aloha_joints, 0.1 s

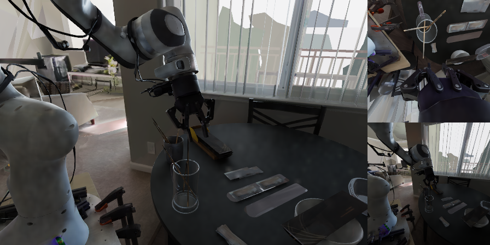R joints 30 -28 -27 -151 -43 115 136, 380 -86 295, 0 -43 -90, 95 -27 13, 43. Camera 52 -504 562, 51 76 -39, 83 -56 1
[0.520, -0.491, -0.475, -2.627, -0.745, 2.002, 2.373, 0.48]

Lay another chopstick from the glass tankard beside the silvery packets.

[0.519, -0.501, -0.466, -2.693, -0.758, 2.041, 2.421, 0.48]
